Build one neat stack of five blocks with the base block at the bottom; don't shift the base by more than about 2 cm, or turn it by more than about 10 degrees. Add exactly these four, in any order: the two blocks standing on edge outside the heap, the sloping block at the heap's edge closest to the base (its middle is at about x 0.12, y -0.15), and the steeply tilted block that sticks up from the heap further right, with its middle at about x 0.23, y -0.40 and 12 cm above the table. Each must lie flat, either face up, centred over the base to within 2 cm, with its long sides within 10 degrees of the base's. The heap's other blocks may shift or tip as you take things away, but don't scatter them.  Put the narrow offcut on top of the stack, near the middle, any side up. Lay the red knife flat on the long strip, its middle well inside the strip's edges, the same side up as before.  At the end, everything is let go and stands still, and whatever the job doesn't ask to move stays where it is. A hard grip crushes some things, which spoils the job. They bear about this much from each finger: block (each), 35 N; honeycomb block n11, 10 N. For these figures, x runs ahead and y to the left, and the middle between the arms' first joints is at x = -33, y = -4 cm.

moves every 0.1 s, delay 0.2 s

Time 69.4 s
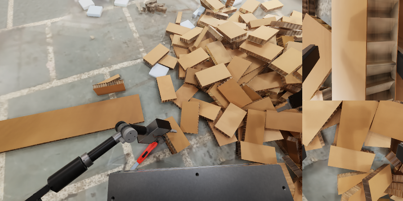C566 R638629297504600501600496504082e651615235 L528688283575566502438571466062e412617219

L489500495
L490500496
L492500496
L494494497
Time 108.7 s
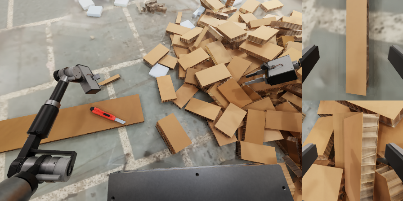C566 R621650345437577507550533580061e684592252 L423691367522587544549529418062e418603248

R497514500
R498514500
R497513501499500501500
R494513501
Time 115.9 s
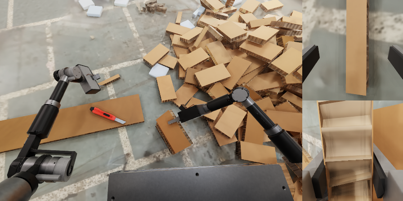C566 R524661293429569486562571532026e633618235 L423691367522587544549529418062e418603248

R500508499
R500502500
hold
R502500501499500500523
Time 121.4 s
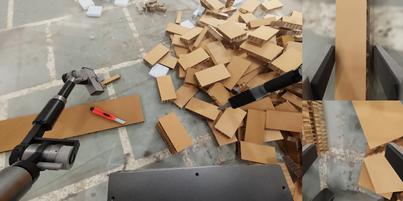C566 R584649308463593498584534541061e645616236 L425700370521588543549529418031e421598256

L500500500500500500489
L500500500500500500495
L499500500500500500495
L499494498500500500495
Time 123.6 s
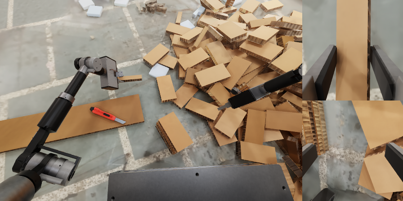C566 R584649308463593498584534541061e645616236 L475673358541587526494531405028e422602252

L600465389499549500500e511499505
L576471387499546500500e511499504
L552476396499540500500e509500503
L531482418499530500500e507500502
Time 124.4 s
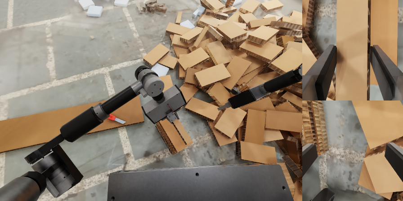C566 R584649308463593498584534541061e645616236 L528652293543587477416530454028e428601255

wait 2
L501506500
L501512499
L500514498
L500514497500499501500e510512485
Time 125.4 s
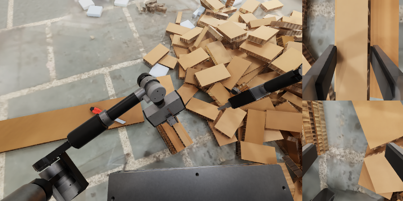C566 R584649308463593498584534541061e645616236 L529660292543588477416529454028e431606249

L500514498e507507489
L500509498e507507490
L502508498
L500510500
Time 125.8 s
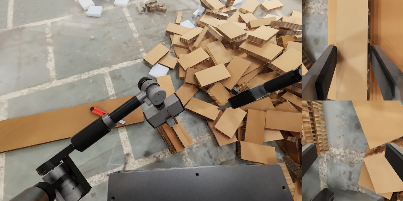C566 R584649308463593498584534541061e645616236 L529665291542588478416529454028e433607247

L500507500
L500502499
L500500500500499500517
L500500500500499500517
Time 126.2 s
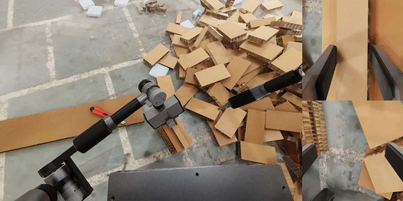C566 R584649308463593498584534541061e645616236 L529668291543588477416529454028e434608246

L500500500500500500505
hold
hold
hold
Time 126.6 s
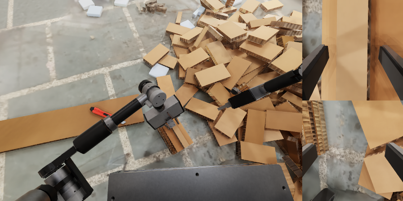C566 R584649308463593498584534541061e645616236 L529668291543588477416529454045e434608246

L499494500500500500510
L499488500500500500510
L499486501
L498486502e503500499
L498486502e504501499
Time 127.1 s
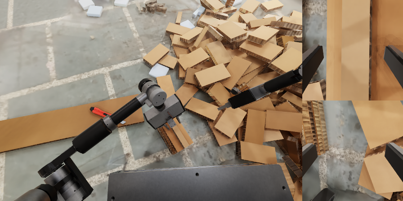C566 R584649308463593498584534541061e645616236 L529664291543587477416529454055e434608246

L500486501
L499486501
L499487501
L500493501
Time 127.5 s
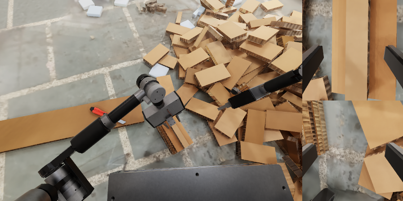C566 R584649308463593498584534541061e645616236 L528659291543588477416529454055e434608246

L500498501
hold
hold
L498499502499499500500e500500500
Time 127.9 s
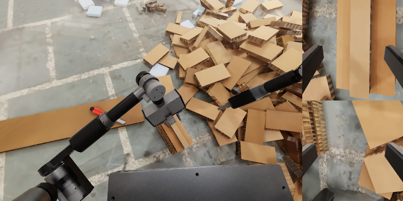C566 R584649308463593498584534541061e645616236 L528656292543588478416529454055e434608247

L493497506498495502500e499500500
L486496512498489505500e497500500
L479494518497484507500e495500499
L472492522496479508500e494500499
L467491524496476508500e493501498
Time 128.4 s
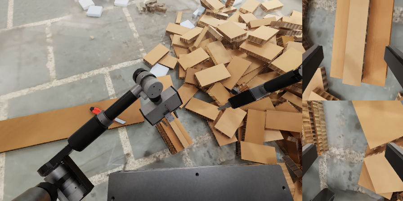C566 R584649308463593498584534541061e645616236 L524655295541589479421523443055e433608247

L462490525496474509500e493501497
L459489525495471509500e494501498
L458488524495470509500e493500498
L457488522496470509500e493500498
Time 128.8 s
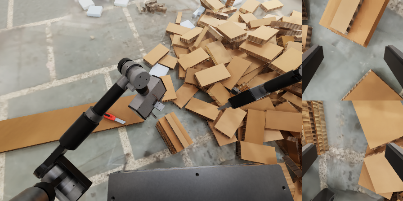C566 R584649308463593498584534541061e645616236 L506650306535593488451507413055e431608246

L457488519496470508500e493501498
L459488516496472507500e494500498
L464490513497476506500e495500498
L470491510498480504500e495501498
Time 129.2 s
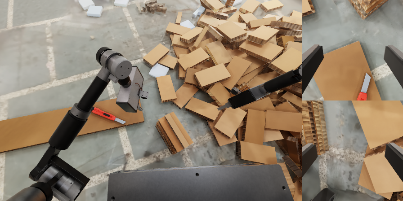C566 R584649308463593498584534541061e645616236 L490646312527596494489497401055e428608245

L477493507499484503500e496501498
L487497504499491502500e498500499
L495499501e500500500
hold
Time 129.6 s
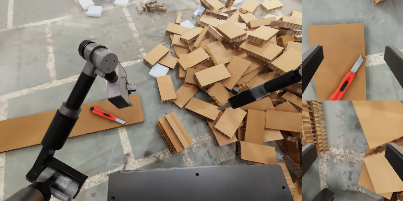C566 R584649308463593498584534541061e645616236 L478643315523597498516494401055e427608245

hold
hold
hold
hold
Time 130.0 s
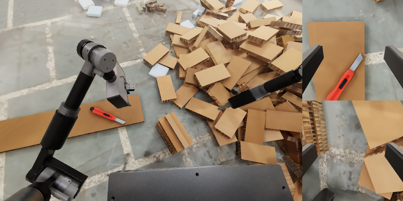C566 R584649308463593498584534541061e645616236 L477643315522597498517494402055e427608245

hold
hold
hold
hold
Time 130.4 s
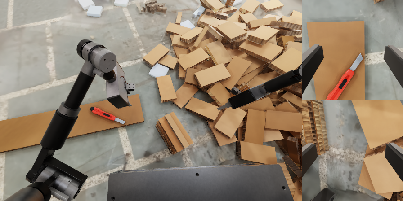C566 R584649308463593498584534541061e645616236 L477643315522597498517494402055e427608245

hold
hold
hold
hold
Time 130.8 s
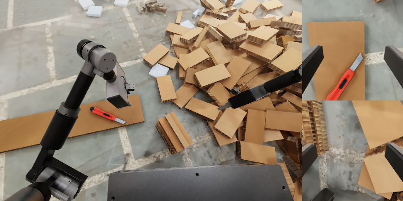C566 R584649308463593498584534541061e645616236 L477643315522597498517494402055e427608245

hold
hold
hold
hold
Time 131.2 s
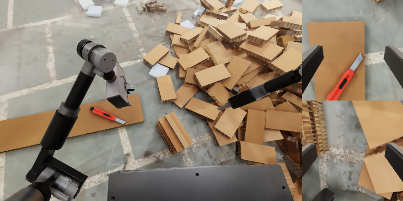C566 R584649308463593498584534541061e645616236 L477643315522597498517494402055e427608245

done
